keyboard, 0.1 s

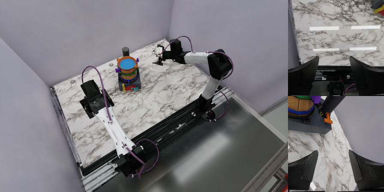R 74 758 824, -91 31 27, 1 -64 77, 83. L -235 706 363, -32 82 47, 83 0 56, 83. Camera 940, 0 85 53, 100 0 0

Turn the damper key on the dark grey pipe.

R> d7 r4 s1 k3 e3 l1
